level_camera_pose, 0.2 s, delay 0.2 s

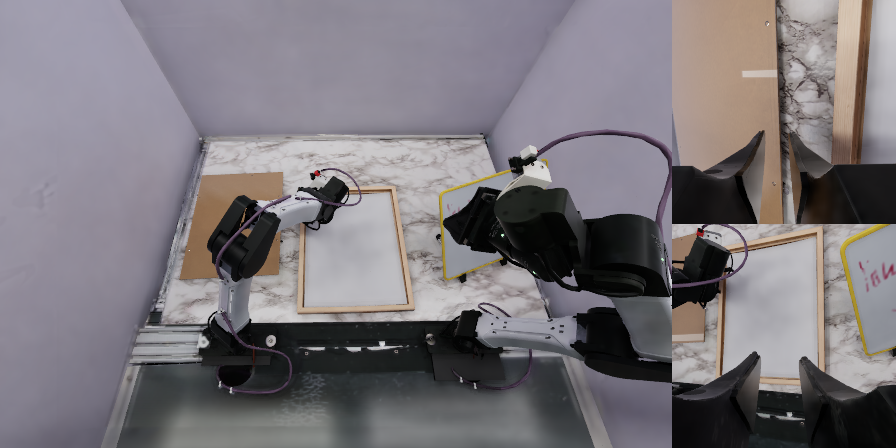R 228 468 271, -21 54 81, 94 33 3, 33. L -144 799 497, -53 60 60, 76 65 2, 20. Camera 853, 0 87 49, 100 0 0
R557617318479554581594533503033 L464700374447560560576565502020

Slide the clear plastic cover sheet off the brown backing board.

R557617318479554581594533503034 L460705374447560560576565503020
